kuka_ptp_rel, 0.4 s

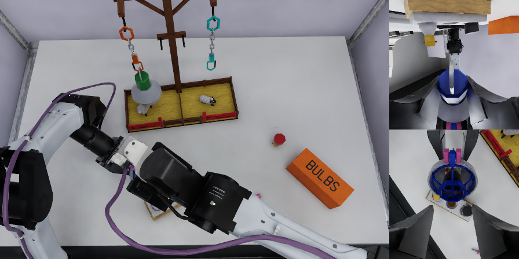R joints 60 92 84 -38 3 -1, 220 59 220, 39 58 -71, 86 -51 6, 59. L joints -8 120 84 -81 49 -52, 266 125 126, -41 -70 -58, 85 -53 5, 36. Camera 68 -35 899, 37 2 -93, 0 -100 -2

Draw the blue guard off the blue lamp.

R: PTP_REL {A1 -0.38, A2 1.12, A3 -0.23, A4 1.53, A5 -0.25, A6 -0.30}
R: GRIP(59.9)
L: GRIP(0.0)
